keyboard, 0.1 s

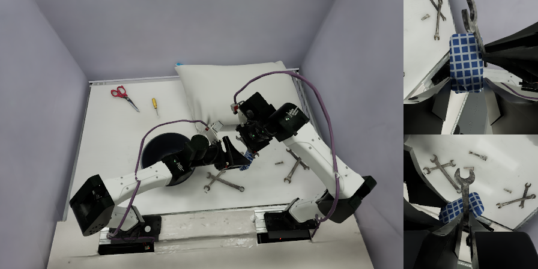R 163 709 327, -19 94 29, 83 0 55, 10. L 133 743 289, 92 28 27, 32 -94 -12, 53. Camera 969, -1 88 47, 100 1 0

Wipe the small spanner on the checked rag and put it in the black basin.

R> d1 s1 x10 L> a5 w10 q1 x41
